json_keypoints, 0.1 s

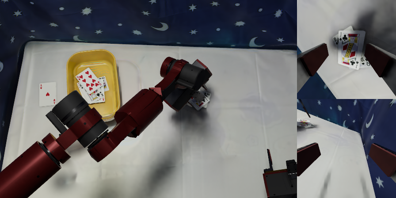R 319 -421 99, 94 1 -35, 12 -95 29, 92. L 519 -165 42, 13 -36 -92, -67 65 -35, 68. Camera 37 -20 1186, 38 1 -93, 3 -100 0
{"right": {"points": [206.9, -421.7, 140.9, 313.0, -367.8, 82.9, 325.9, -473.9, 115.4]}, "left": {"points": [503.9, -121.2, 152.6, 489.8, -136.3, 26.6, 548.7, -193.4, 57.3]}}

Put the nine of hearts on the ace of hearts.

{"right": {"points": [206.6, -421.7, 140.5, 312.7, -367.8, 82.6, 325.6, -473.9, 115.3]}, "left": {"points": [503.9, -121.2, 152.6, 489.9, -136.5, 26.6, 548.5, -193.3, 57.1]}}
